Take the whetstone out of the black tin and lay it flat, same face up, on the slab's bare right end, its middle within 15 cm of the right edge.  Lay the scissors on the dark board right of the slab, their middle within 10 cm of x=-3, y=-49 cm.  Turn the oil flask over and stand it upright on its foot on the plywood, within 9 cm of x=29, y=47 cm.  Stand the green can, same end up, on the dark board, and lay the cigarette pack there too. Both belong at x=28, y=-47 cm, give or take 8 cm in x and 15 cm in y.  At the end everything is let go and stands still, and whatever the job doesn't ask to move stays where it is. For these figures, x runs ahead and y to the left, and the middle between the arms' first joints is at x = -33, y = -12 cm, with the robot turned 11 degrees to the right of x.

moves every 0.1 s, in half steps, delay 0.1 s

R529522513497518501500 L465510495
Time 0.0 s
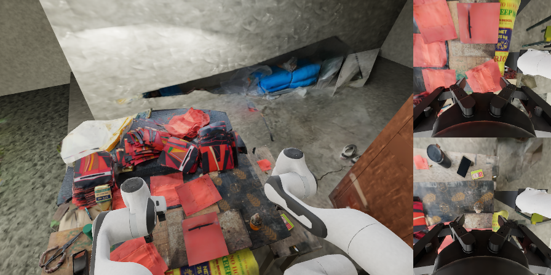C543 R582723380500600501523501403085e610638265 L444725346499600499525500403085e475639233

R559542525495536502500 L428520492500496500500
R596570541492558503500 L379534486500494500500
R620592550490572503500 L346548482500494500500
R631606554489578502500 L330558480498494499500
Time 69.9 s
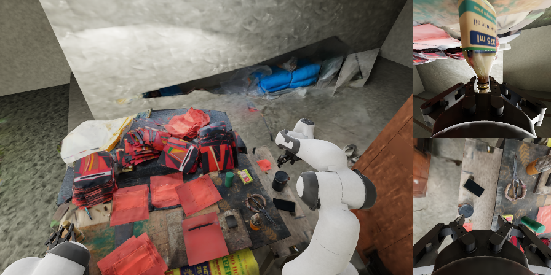C543 R623748452492600497407492465085e605643343 L333756367492499600400495492029e405659283

L514476492499494487490
L513476494498494489490
L513478494498494489490
L515478495499494491490
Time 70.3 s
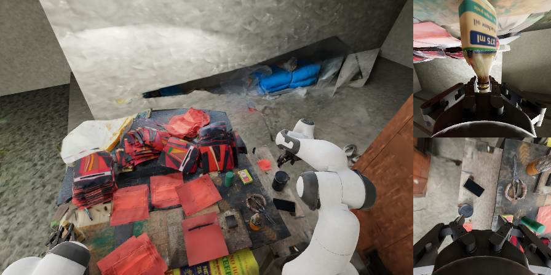C543 R623748452492600497407492465085e605643343 L333755367491499600400497491029e406658282

L513484494500496494490
L508490495
L504498495
hold
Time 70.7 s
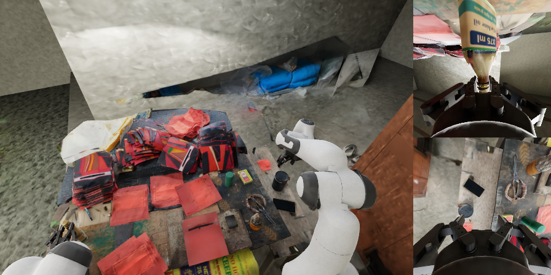C543 R623748452492600497407492465085e605643343 L335752366489500599401500489029e409655281

L497504501
L497504503
L496502505
L497504503
L497504503
L495504502
L495504502
L495504502
L495504502
L495504502
L497504503
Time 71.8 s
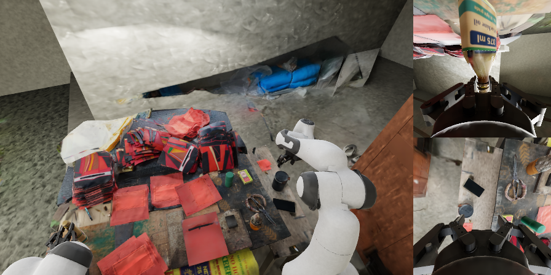C543 R623748452492600497407492465085e605643343 L335752366489500599401501489029e409655281

L497502501
hold
hold
hold
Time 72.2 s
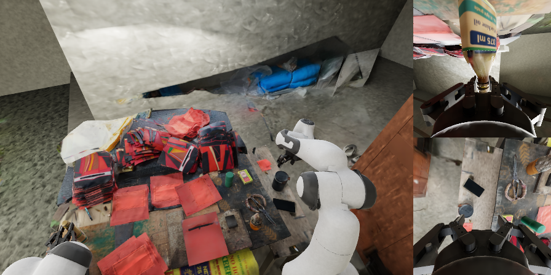C543 R623748452492600497407492465085e605643343 L334753366489500599401501489029e408656281

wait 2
L502508501
L502518501
L502526501
L502530501
L502522501
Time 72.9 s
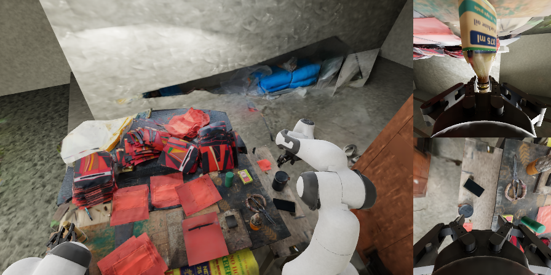C543 R623748452492600497407492465085e605643343 L335756366489500599401501489029e407657281

L500512500
L500504500
L500504500
L502504501
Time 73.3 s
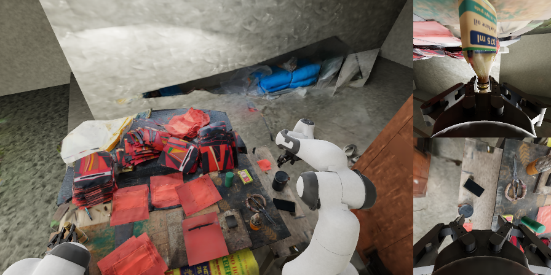C543 R623748452492600497407492465085e605643343 L335757366489500599401501489029e406658282

L502504501
L503504499499500502537
L501504498500500500537
L501504498500500500537
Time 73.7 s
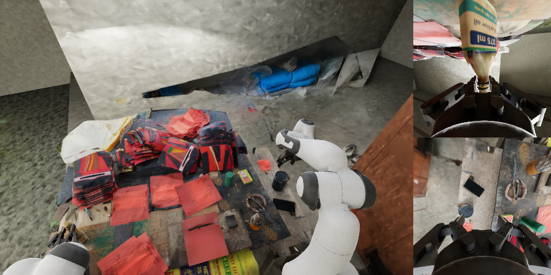C543 R623748452492600497407492465085e605643343 L335757366489500599401500489037e406658282

L501506498498500499528
L501506498498500499519
L501504498498500499510
hold
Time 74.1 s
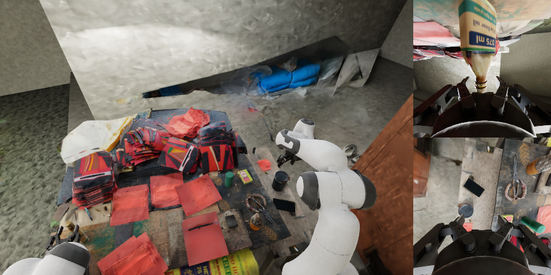C543 R623748452492600497407492465085e605643343 L335757366489500599401500489065e406658282

hold
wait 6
L503500475
L506500451
L512488419
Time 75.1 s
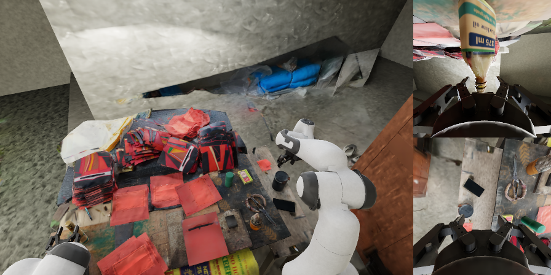C543 R623748452492600497407492465085e605643343 L334757365489500599401500489065e406658281

L519472394
L525448396
L529430408
L529428436
